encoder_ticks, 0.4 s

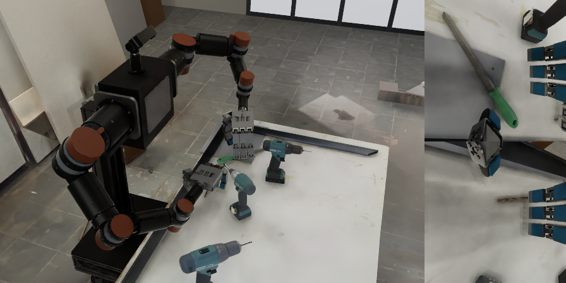R joints 139 -71 8 71 -16 34 -115, 322 -104 29, -7 3 -100, -59 -81 2, 74, tips -100 -54 143, -121 -143 145, -94 -161 142, -67 -176 139. L joints -164 -55 3 94 8 13 104, 384 186 80, 4 8 -100, 73 -68 -2, 75, tips -103 54 141, -119 147 144, -90 161 142, -58 169 138. Camera 871 -1475 1294, -28 78 -56, 94 34 0
3633,1235,2134,2858,1865,2436,736,74,-100,-54,143,-121,-143,145,-94,-161,142,-67,-176,139,179,1425,2086,3116,2135,2193,3234,75,-103,54,141,-119,147,144,-90,161,142,-58,169,138

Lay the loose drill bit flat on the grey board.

3630,1260,2140,2864,1865,2455,736,77,-100,-54,142,-121,-143,145,-94,-160,142,-66,-176,139,179,1425,2086,3116,2135,2193,3234,77,-102,55,141,-119,146,144,-90,161,142,-58,168,137
